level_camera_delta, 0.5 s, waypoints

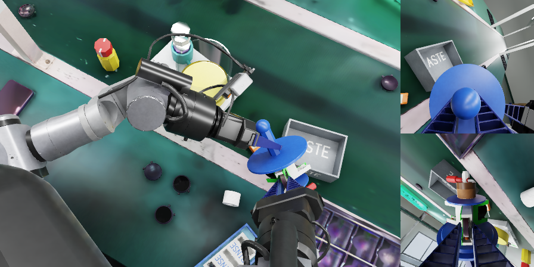R 167 731 142, 24 76 60, -87 45 -22, 20. L 152 728 220, 91 38 -14, 27 -83 -49, 22. Camera 869, 0 95 32, 100 0 0

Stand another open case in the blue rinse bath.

R499501502501498499480 L500500500500500500478
